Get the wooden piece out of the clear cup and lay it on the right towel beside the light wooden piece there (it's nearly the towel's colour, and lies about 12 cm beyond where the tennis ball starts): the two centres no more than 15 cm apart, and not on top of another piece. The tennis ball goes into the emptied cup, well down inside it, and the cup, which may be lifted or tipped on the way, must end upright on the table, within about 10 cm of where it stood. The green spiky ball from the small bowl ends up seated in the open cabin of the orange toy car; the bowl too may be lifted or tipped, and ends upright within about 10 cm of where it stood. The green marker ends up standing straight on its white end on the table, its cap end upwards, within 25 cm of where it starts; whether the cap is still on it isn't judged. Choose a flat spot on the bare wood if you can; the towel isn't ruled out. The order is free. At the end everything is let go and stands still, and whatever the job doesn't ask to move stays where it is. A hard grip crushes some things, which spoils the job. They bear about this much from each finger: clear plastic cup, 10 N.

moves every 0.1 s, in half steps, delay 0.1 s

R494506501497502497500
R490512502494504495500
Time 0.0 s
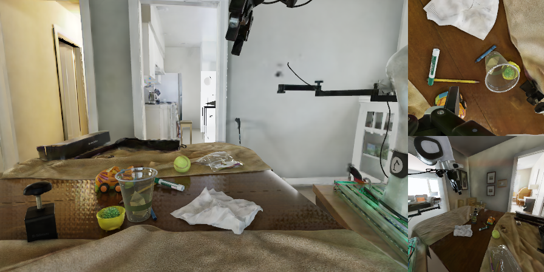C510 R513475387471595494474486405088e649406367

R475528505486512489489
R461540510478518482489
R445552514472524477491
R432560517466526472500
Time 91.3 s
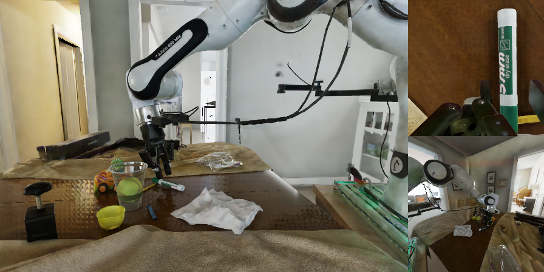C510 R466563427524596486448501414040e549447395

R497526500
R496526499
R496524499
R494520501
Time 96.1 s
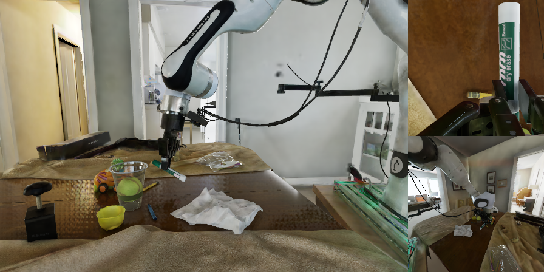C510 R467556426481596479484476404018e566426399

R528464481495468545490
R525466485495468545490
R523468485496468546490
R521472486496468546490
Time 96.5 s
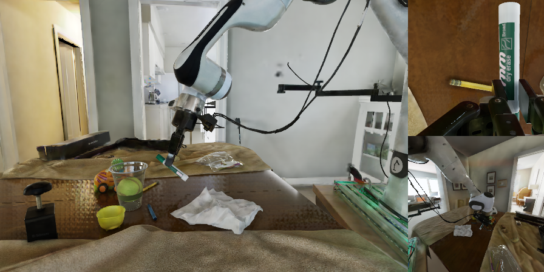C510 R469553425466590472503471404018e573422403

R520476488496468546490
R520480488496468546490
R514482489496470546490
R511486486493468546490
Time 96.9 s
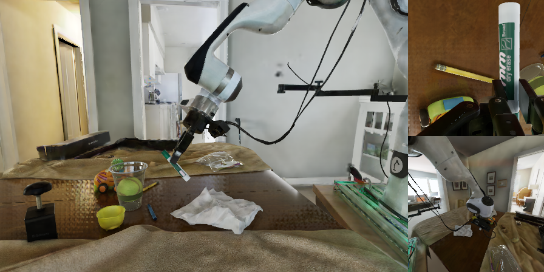C510 R473550423450578462527472408018e582421411

R507488482491466546490
R505486484489466548490
R501484486488466550490
R500482487488468550490
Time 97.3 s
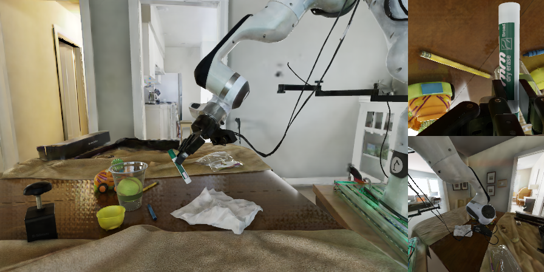C510 R477550422443565451547477415018e587424419

R496480489488468552490
R491480492488470552490
R488480496488470552490
R486484499489472548490
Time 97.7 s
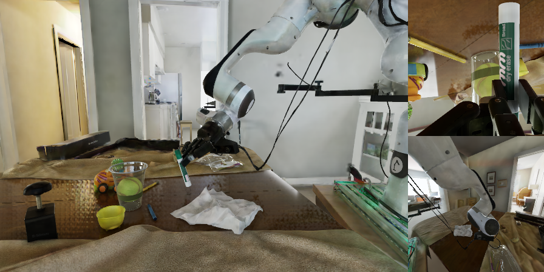C510 R480550419439550439564486425018e592430428

R484490500491472546490
R485494503491478536490
R483496505492482529490
R484494507495488519490
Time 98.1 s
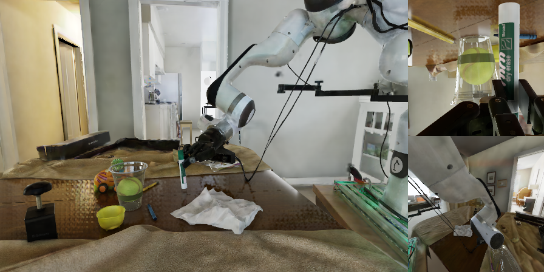C510 R480551418438537430573495432018e593437435

R485488509497492513490
R488484508500494510490
R491482508499494507490
R492482507499494507490
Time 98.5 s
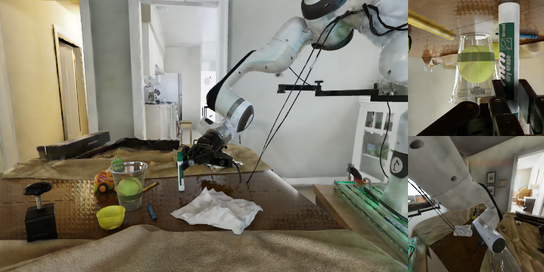C510 R479552418438532428575498434018e593441438

R492486507499496504490
R495490503
R497496500
hold
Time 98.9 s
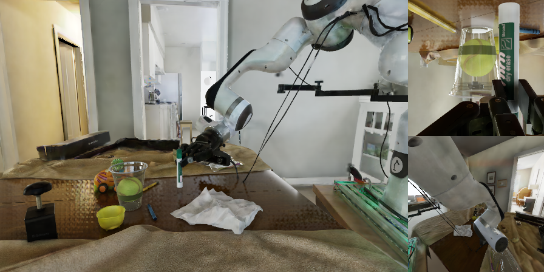C510 R478550419439531427577501437018e594442438

hold
hold
hold
hold
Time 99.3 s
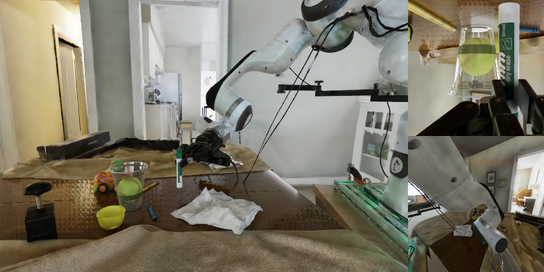C510 R478550419439530427577501436018e594442439

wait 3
R502502501
R502504501
R502510501
R502514501
R502516501
R502518501
R500516503
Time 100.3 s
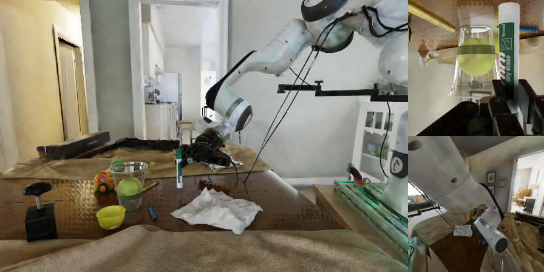C510 R478550419440530426577500437018e594443439

R499516504
R501514506
R501514506
R501512506
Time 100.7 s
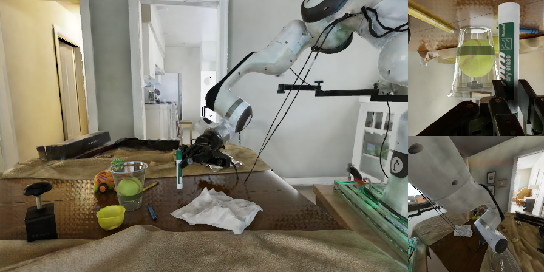C510 R478551419440530426577500437018e594443439

R501512506
R500512503
R499510502
R498506499
R498504499
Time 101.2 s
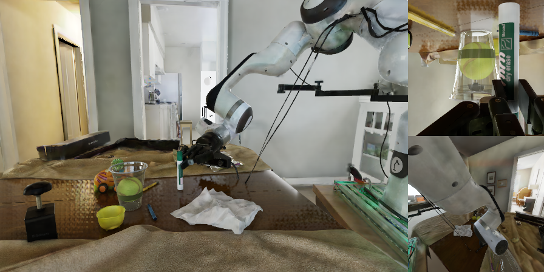C510 R479552419439530426577499436018e594444439

R497504497
R498502499
R497502500
hold
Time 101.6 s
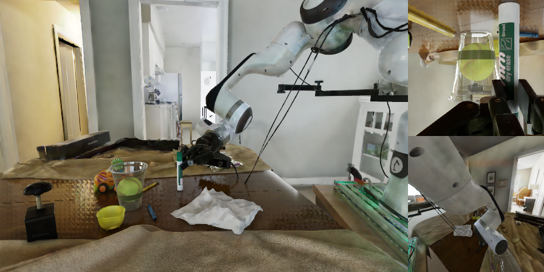C510 R478552419439530426577500436018e594444439

hold
hold
hold
hold
R501498498499500502528
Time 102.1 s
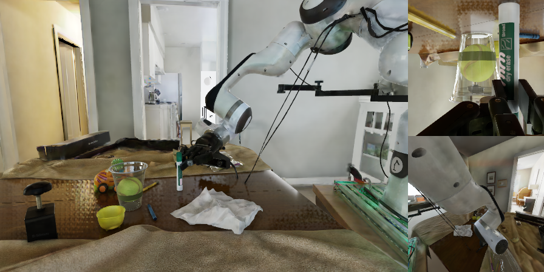C510 R478552419440531427577500437018e593444439

R501498498499500502528
R501498498500500500527
R501498498500500500517
R501498498500500500508
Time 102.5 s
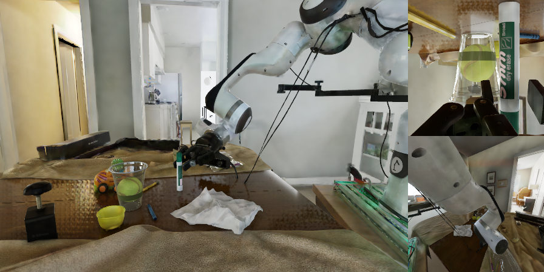C510 R478552419440531427577500437041e593444439

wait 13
R507494508
R515492517
R529484534
R539480544
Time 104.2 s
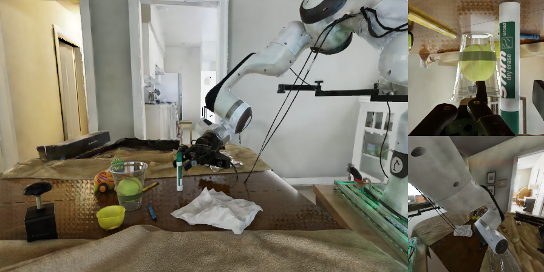C510 R478552420439531427577501436045e594444439

R543476545
R544478541
R540482533
R537486525
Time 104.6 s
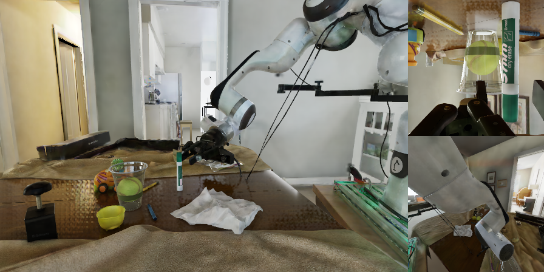C510 R482550427438531428576502435045e596441439

R532490518
R530490514
R527492511
R527492511
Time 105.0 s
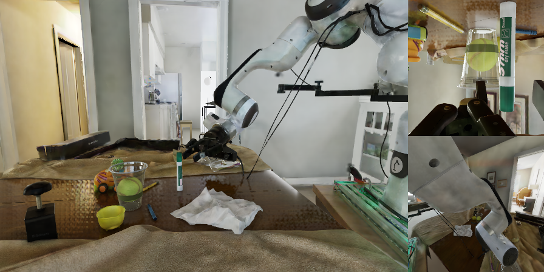C510 R485548430438531428576502435045e598440439

R526492513
R527492514
R522492510
R519494508
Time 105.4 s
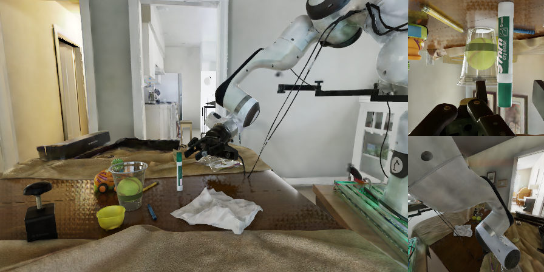C510 R487548431438531428576502435045e599440439

R517496504495496496500
R516498503495496496500
R510498503
R506498505
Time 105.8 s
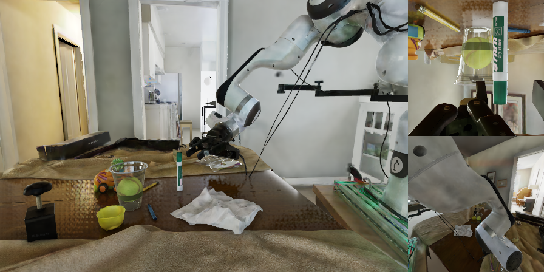C510 R488547431439531427577501436045e600439439

hold
hold
R496500502
R496500499
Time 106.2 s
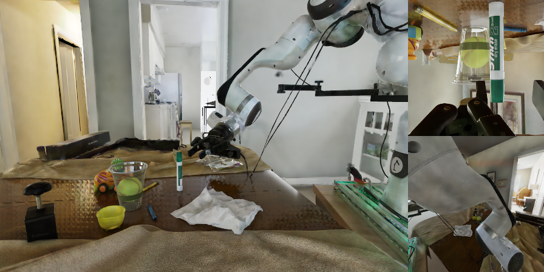C510 R489547432440530426577500436045e600439439

hold
hold
hold
hold
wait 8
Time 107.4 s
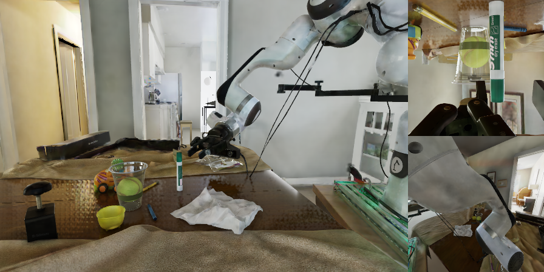C510 R489547432440530426577500437045e600439439

hold
hold
hold
hold
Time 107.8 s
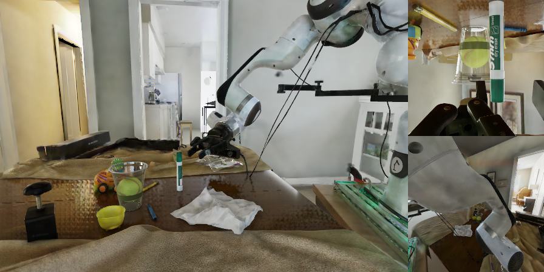C510 R489547432440530426577500437045e600439439

hold
hold
hold
hold
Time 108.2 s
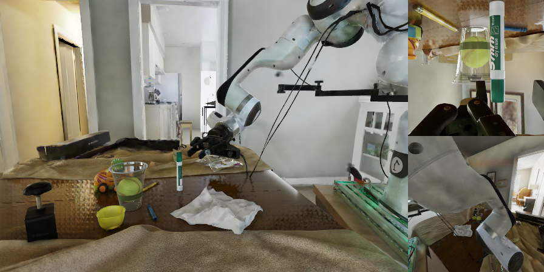C510 R489547432440530426577500437045e600440439

hold
hold
hold
hold
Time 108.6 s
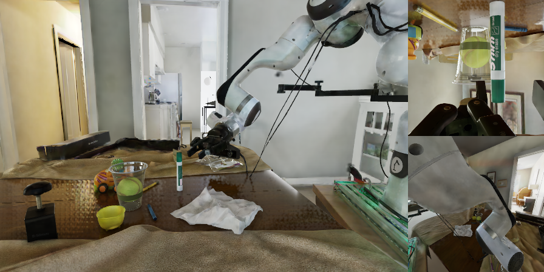C510 R489547432440530426577500437045e600440439

done
